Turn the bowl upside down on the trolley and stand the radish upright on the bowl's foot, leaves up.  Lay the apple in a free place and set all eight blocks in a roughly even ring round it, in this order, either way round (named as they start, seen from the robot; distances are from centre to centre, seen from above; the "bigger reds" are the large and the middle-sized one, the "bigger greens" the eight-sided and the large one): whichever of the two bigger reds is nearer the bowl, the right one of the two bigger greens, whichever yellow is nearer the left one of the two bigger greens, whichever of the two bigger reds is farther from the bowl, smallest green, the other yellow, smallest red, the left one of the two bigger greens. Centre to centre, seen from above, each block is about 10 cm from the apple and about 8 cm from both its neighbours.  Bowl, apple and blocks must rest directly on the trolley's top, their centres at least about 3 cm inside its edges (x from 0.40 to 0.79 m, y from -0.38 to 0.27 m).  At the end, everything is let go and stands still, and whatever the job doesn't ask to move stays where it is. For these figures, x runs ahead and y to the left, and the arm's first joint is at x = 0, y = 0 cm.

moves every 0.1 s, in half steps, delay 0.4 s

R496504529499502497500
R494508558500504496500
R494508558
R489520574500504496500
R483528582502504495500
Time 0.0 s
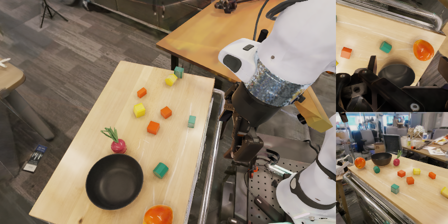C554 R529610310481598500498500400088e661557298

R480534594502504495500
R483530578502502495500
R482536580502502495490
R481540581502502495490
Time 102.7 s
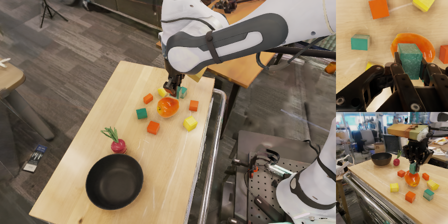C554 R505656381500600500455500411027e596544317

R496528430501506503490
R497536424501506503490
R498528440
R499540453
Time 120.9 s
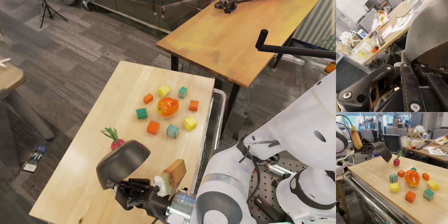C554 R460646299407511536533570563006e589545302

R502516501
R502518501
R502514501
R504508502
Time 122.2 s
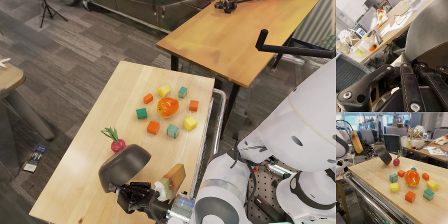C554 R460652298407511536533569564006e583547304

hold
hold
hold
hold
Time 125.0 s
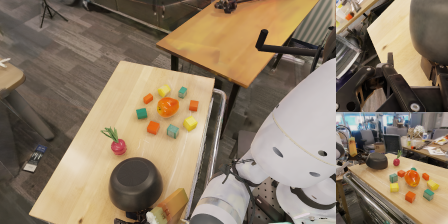C554 R466672282414539532550562560045e576550303

R542504484495506496500
R551488483495506498500
R558470482496506500500
R557448484497506501500
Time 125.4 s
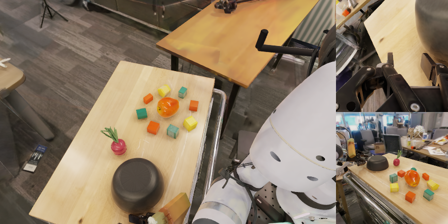C554 R468674280414541531551562560045e576550303

R557432486497504501500
R543442491
R531458499
R521476503
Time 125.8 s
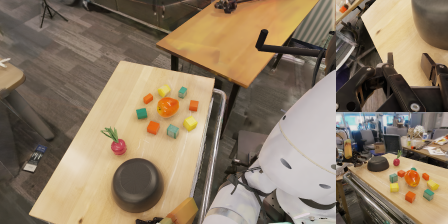C554 R473674277415542532553561559045e579549301

R516492503496504498500
R513498501495504496500
R512500499495506496500
R509498500496504498500
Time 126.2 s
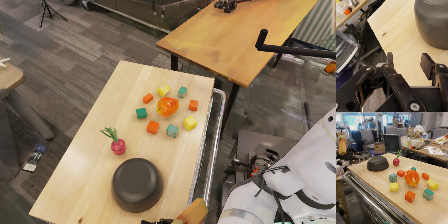C554 R478667275414541532551562560045e588546298

R506496501
R504498502
hold
hold
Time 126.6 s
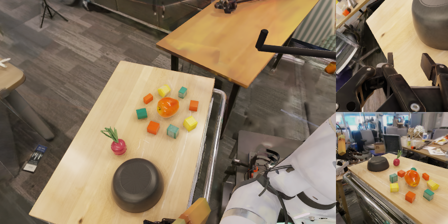C554 R479666275415542532553562558045e590545297

hold
hold
hold
hold
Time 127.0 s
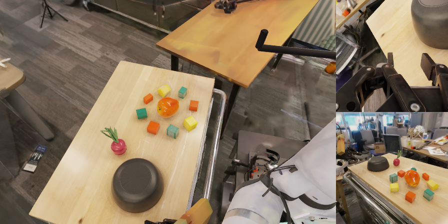C554 R480666275415542533553562558045e591545297

hold
R510482517496508489500
R519464535491516481500
R521452560492522474500
R520442577492522474500
R516452573494518480500
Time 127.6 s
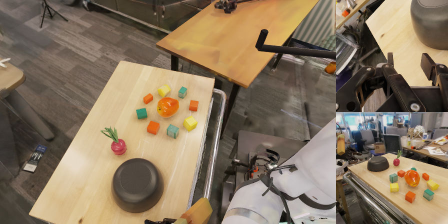C554 R480666275416543533554562557045e592545297

R514466581495518478506
R513480589494522475506
R509488578495518478500
R500494583494520475505
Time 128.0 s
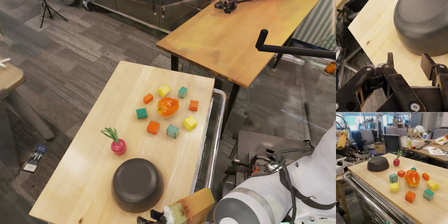C554 R483661284428557540569556545045e602543295

R492498586494522473505
R489500574494518475500
R476500575494518473505
R465506579495522472505
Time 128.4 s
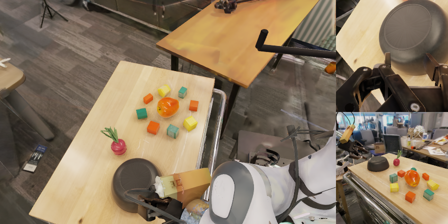C554 R484658295438565545579550536052e607542295

R463512569497520472500
R450520568496522470506
R443528569493524466506
R445530559494520469500
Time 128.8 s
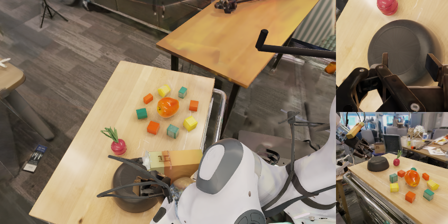C554 R484656306451573548587542525060e607542297

R433534558493522466500
R426536557494524464500
R432536549494522469500
R428538543494522469500
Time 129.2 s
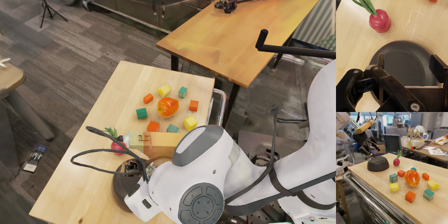C554 R478655318468579551594531512068e598543301

R434540536496520470500
R439538530497518472500
R446536524498516475500
R458534516498512479500
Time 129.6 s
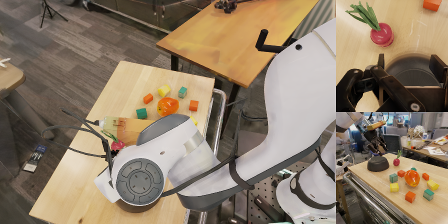C554 R470656324481583552598521501068e586546306

R466532511498510479500
R474530510499510482500
R478528510501508483500
R478528510501508483500
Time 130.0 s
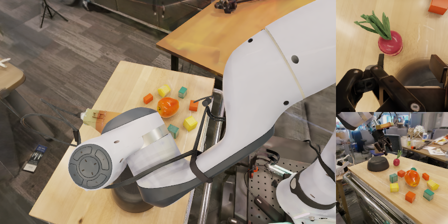C554 R462658329494586551599512492068e574552312

R481530509501508483500
R481530509501508483500
R483528508500506485500
R489526506501504487500
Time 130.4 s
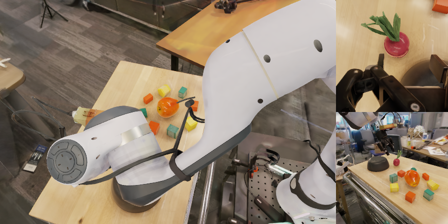C554 R459659330499586551599508488068e568555313

R496524505501502487500
R500520504503502488500
R503518503502502490500
R503518503502502490500
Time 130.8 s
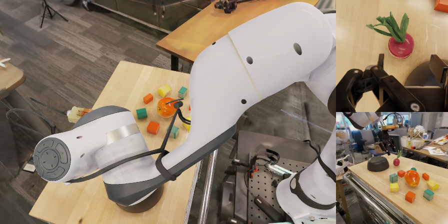C554 R456660331503587550599505485068e564558314

R501518503501500492500
R499514502
R499506502
hold
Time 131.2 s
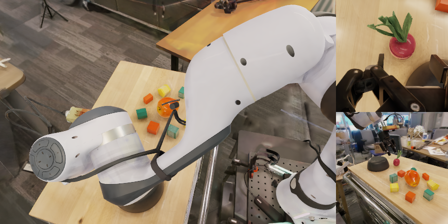C554 R456661332506586550599503484068e562560314

R499496502
R502496501
hold
hold
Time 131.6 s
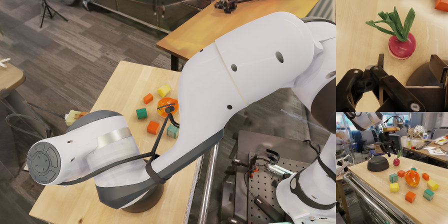C554 R456664332508586550599500484068e560562314

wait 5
R505520513
R506542527
R508560536
R503572543
R499564537
R493552530
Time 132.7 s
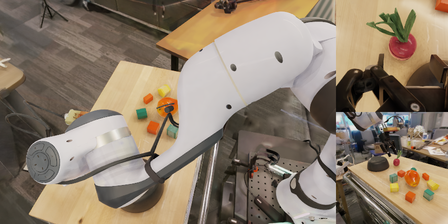C554 R456664332509586550599499484068e560562314

R490536522502498505500
R488526517504498506500
R488524517504498506500
R488524517504498506500
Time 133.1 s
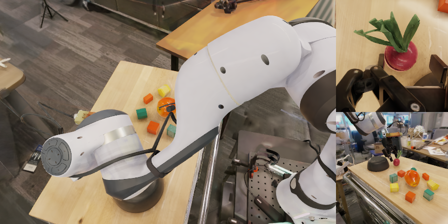C554 R458672337511586549599497483068e559563316

R489522515504498506482
R488520512504498506482
R489516510504498506467
R489514510504498506478
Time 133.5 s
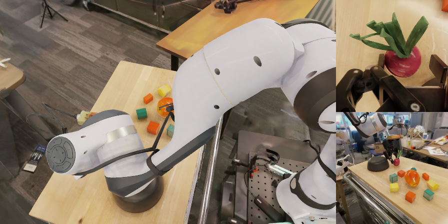C554 R459675339511587549598497483068e558564317

R489506510504498506460
R489500510504498506460
R492470508504500506460
R493442506504500506490
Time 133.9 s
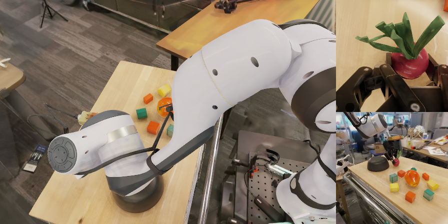C554 R459677340511587549599497483049e557565317

R491442505
R497452503
R502470501
R504486500
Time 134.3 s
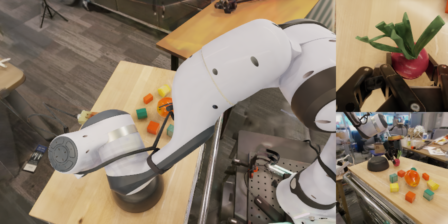C554 R458675341510586550599498484049e558564317

R505492498
R505492498
R504492500
R502492501
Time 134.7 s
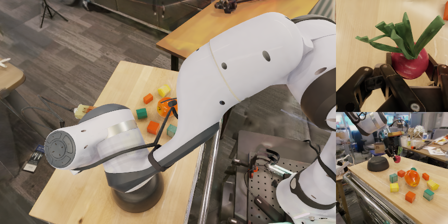C554 R457670341507586551599501484049e559562317

R501494503
R501496503
hold
hold
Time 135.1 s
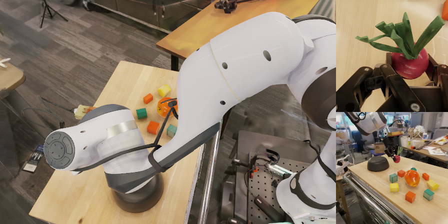C554 R457670341508586551599500483049e560562317

hold
hold
R510468483500508500490
R520436465498518499490
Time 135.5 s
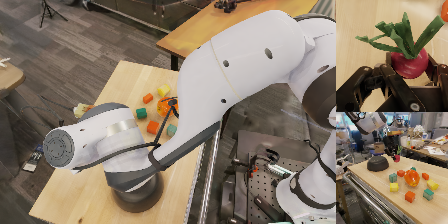C554 R457669341508586551599500484049e560562317

R530426441497526501490
R536430424497530503490
R538444414498532504490
R530466432498526504490
R531480431499526502490
R534486428499528502490
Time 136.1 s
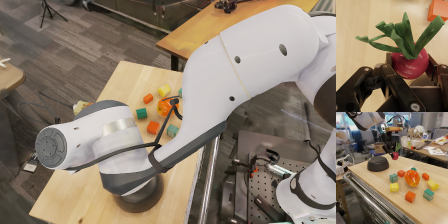C554 R461662337512586550598499478049e562560315

R541488418499530502490
R531490431498526504490
R529496434498524504490
R528502442498524504490
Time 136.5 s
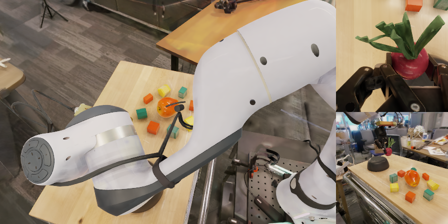C554 R467655326518585549594499467049e565557311

R528508447499524502490
R526510452501522503490
R518510464501516503490
R511518474498512504490
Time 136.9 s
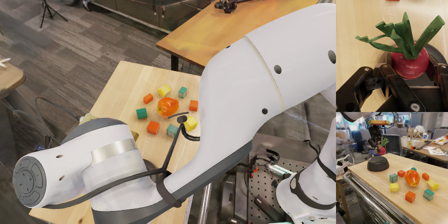C554 R471653316522586547591499458049e566556308

R507522484498510504490
R506526487498510504490
R501528487498510504490
R497530488498508504490
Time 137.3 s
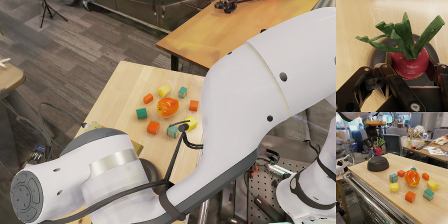C554 R474654311525585546589499454049e566556307

R494532489496508505490
R492536488496508505490
R490532489498508505490
R490528489498508505490
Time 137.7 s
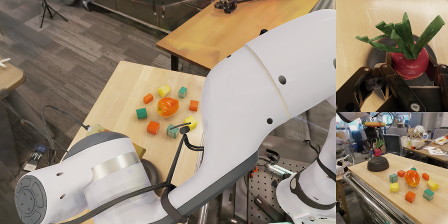C554 R476656311526585546588499453049e566556307

R489522491498508505490
R489518491498508505490
R489518491498508505490
R488518492498508505490
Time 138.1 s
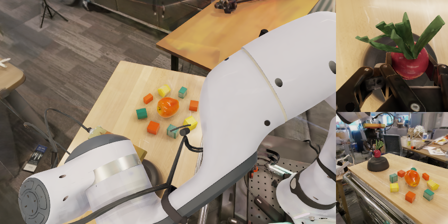C554 R476658311526585546588498453049e566556307

R491516491498506504490
R494512493
R496506494
R495502496
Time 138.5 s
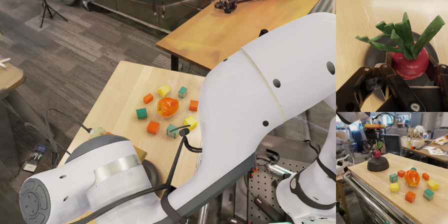C554 R476659310526585546587500451049e565557307

R495502496
R497502497
R497502497
hold
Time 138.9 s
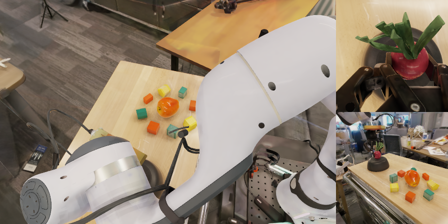C554 R475660310526585545586500450049e565557307

hold
hold
hold
hold
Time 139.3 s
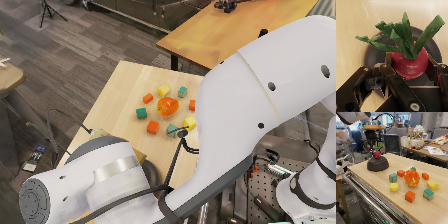C554 R475660310526586545586500449049e565557307

R500500500498500499525
R500500500498500499525
R493474486498500499525
R485446476500498500518
R475404458502498501508
R471372443
R471368441
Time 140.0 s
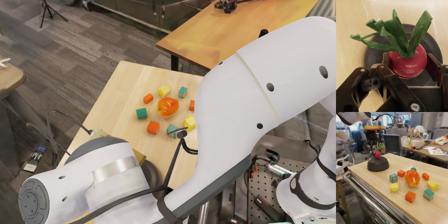C554 R474661309526586544586500449066e564557306

R472378446
R482418468
R488456488498498495500
R497482501499498493500
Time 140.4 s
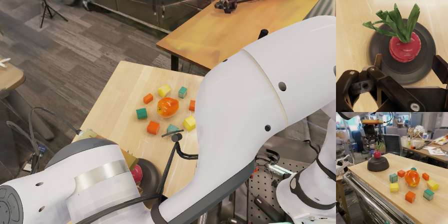C554 R471649303525586544586502449074e564558304

R501490507499498493500
R504488506499498493500
R506484507
R505482504
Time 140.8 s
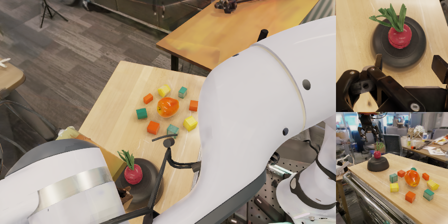C554 R467638297524586545586503449074e562559301

R504488502
R504494502
hold
hold
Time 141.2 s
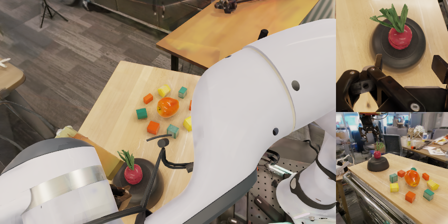C554 R467638297526586544586500449074e561560302

hold
hold
hold
hold
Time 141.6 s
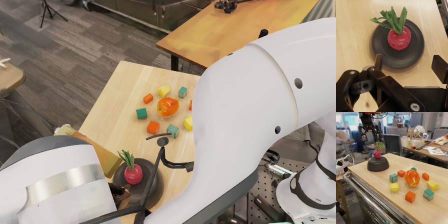C554 R467636297526586544586499450074e561560302

hold
hold
hold
hold
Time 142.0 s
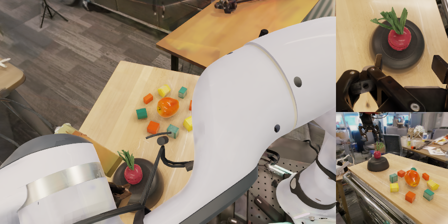C554 R467636297526586544586499449074e561560302

hold
hold
hold
hold
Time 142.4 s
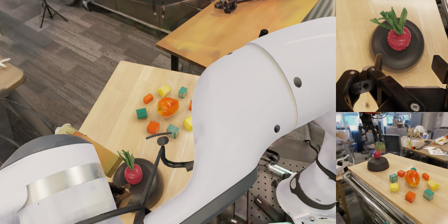C554 R467637297527586544586499449074e561560302

hold
hold
hold
hold
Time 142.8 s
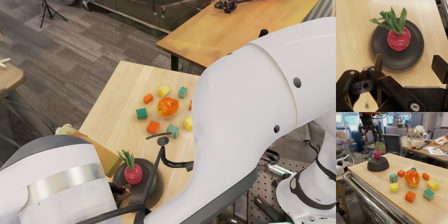C554 R468637297527586544586499449074e561560302

done
